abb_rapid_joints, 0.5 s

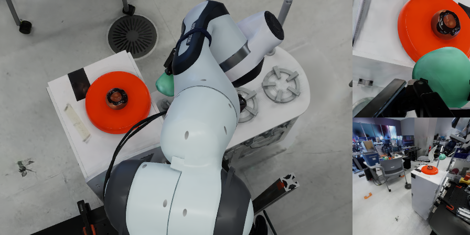R joints -13 20 -23 -113 47 106 10, 526 -180 122, 15 63 -76, 90 22 37, 39. Camera 64 -32 1308, 30 -11 -95, -34 -94 0
MoveAbsJ [-13.2,20.4,-22.6,-112.6,46.8,106.5,9.7], vmax, fine, tool0;
g_MoveTo 38.8;

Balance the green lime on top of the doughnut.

MoveAbsJ [-4.5,14.7,-20.1,-118.6,44.6,115.9,21.8], vmax, fine, tool0;
g_MoveTo 0.4;
